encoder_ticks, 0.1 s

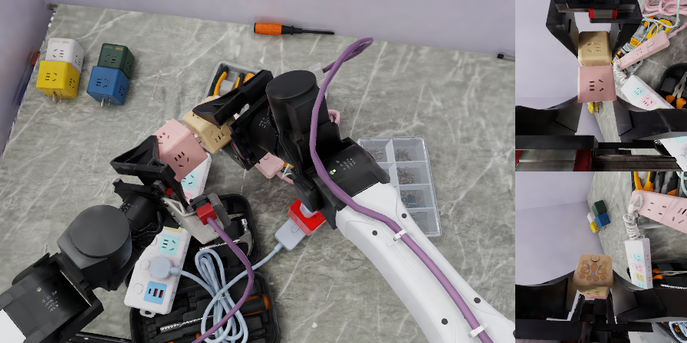R joints 38 113 96 -17 -14 84, 400 103 230, 49 69 -53, -34 -41 -85, 58. L joints -35 62 39 3 -17 54, 332 164 228, 91 -28 -32, -41 -40 -82, 61. Camera 157 -3 787, 30 5 -95, 15 -99 0
2481,3336,3143,1859,1886,2999,58,1647,2754,2494,2080,1853,2663,61

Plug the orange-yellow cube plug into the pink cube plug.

2509,3329,3141,1847,1861,2986,44,1642,2756,2495,2111,1877,2664,45
